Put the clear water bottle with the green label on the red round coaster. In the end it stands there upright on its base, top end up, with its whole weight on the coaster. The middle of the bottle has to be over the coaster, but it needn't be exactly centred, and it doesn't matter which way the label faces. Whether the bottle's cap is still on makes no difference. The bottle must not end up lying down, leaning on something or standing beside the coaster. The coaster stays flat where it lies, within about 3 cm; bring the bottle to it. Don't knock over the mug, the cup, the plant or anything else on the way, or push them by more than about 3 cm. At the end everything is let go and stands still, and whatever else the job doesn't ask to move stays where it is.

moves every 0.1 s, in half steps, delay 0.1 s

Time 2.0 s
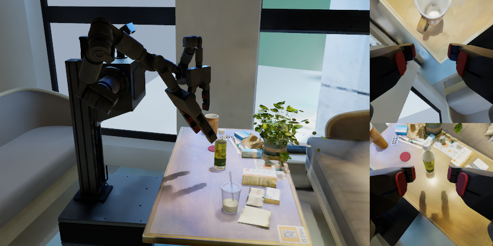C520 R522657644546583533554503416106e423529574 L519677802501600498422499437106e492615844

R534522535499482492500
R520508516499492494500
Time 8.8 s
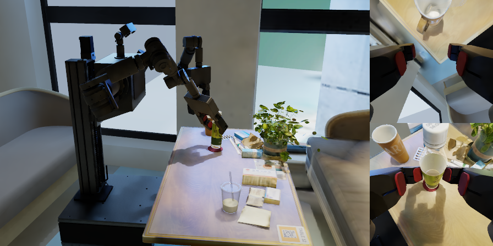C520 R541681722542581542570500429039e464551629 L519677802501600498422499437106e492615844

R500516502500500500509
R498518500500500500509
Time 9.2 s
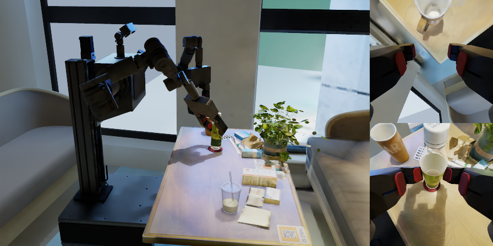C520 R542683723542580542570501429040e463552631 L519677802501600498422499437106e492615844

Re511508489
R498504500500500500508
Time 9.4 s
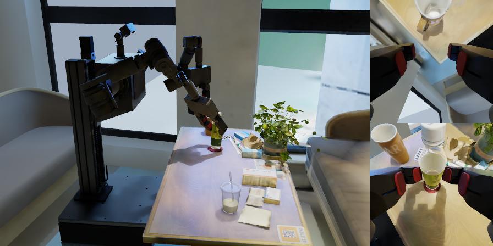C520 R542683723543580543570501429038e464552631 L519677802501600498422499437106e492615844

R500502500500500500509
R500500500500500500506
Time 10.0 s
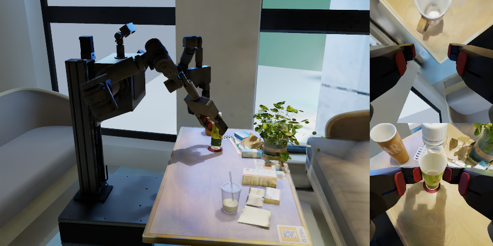C520 R542683723543580542570500429038e464553631 L519677802501600498422499437106e492615844

R500500500500500500508
R500500500500500500509
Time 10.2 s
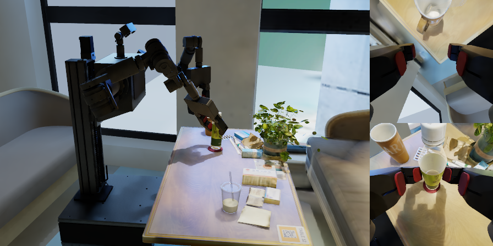C520 R542683723543580542570500429039e464553631 L519677802501600498422499437106e492615844

R500500500500500500506
R500500500500500500509
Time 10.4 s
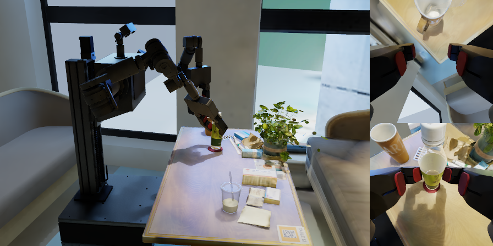C520 R542683723543580542570500429038e464553631 L519677802501600498422499437106e492615844

R500500500500500500508
R500500500500500500509
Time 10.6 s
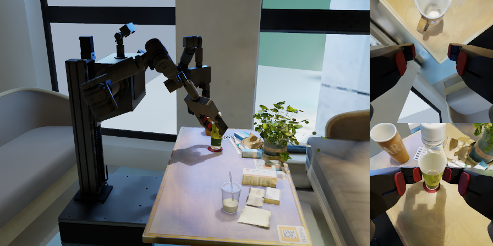C520 R542683723543580542570500429039e464553631 L519677802501600498422499437106e492615844

R500500500500500500507
R500500500500500500508
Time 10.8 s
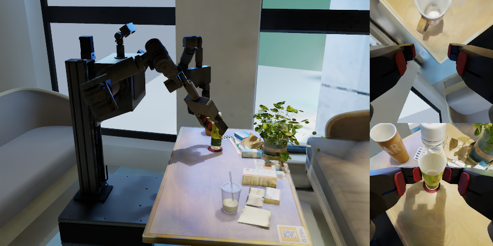C520 R542683723543580542570500429039e464553631 L519677802501600498422499437106e492615844

R500500500500500500509
R500500500500500500540
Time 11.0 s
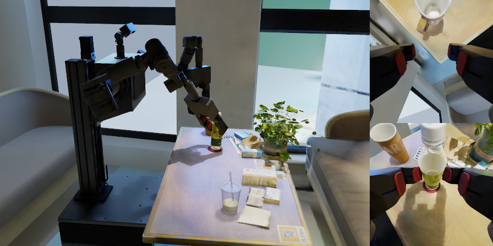C520 R542683723543580542570500429039e464553631 L519677802501600498422499437106e492615844

R500500500500500500540
R500500500500500500540
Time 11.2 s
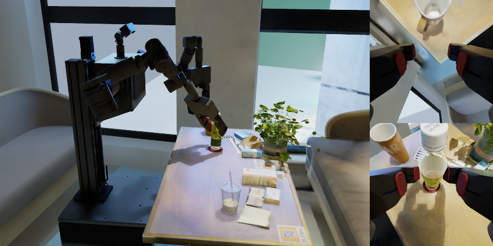C520 R542683723543580542570500429071e464553631 L519677802501600498422499437106e492615844

R500498500500500500539
R500498500500500500516e511506487
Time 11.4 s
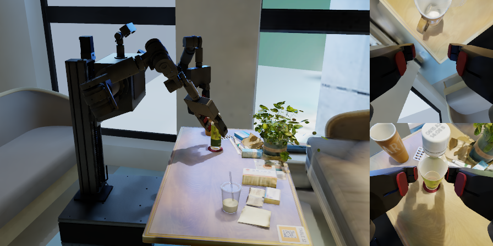C520 R542683723543580542570500429099e464553630 L519677802501600498422499437106e492615844

Re513508485
hold
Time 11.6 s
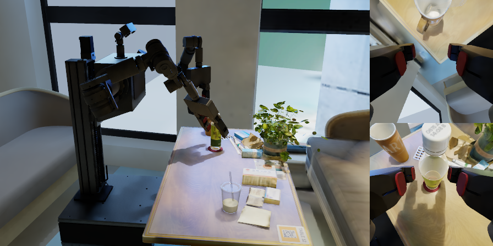C520 R542684723543580542570500429106e465553630 L519677802501600498422499437106e492615844

hold
R493488495
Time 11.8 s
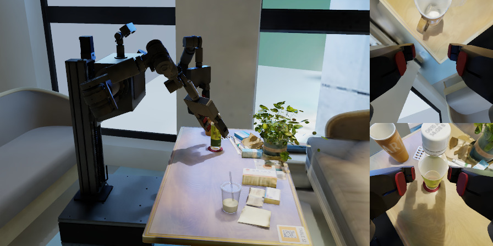C520 R542684723543580542570500429106e465554629 L519677802501600498422499437106e492615844

R489476489
R480456478e494472458
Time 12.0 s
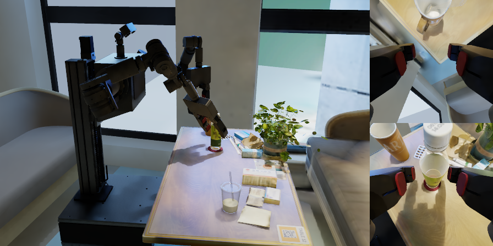C520 R540683722542580542570500429106e465552628 L519677802501600498422499437106e492615844

R473442471e486462445
R470436467
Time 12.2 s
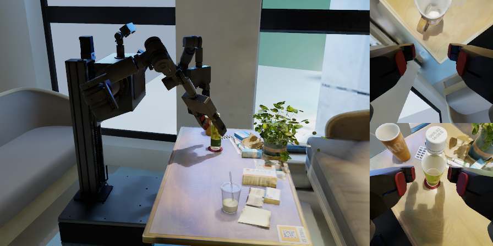C520 R537678719542580542570501429106e463549624 L519677802501600498422499437106e492615844

R470434467
R477446474
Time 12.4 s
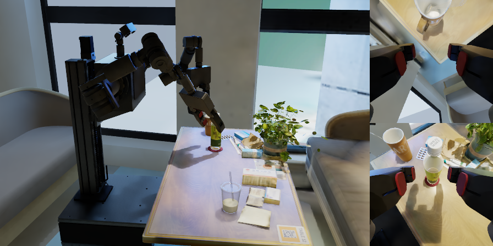C520 R534672716542580542570500429106e461545619 L519677802501600498422499437106e492615844

R486458481
R493478491
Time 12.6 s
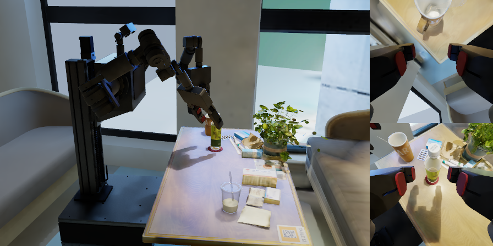C520 R532667714542580542570500429106e459541615 L519677802501600498422499437106e492615844

R500494496
hold
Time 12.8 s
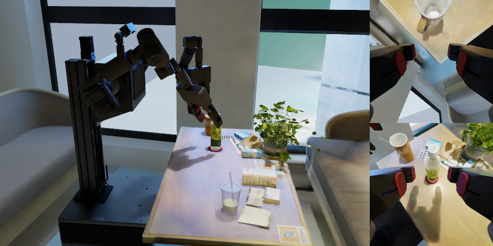C520 R531665713542580542570500429106e458540613 L519677802501600498422499437106e492615844

hold
hold
hold
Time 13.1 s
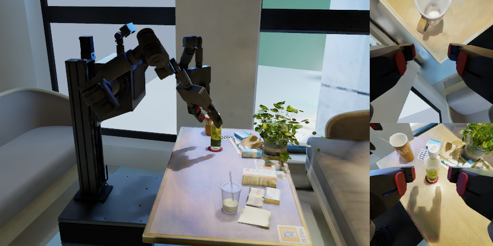C520 R531665713542580542570500429106e458540613 L519677802501600498422499437106e492615844

hold
hold
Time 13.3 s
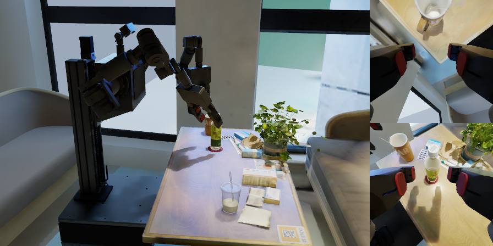C520 R531665713542580542570500429106e458540613 L519677802501600498422499437106e492615844

hold
hold
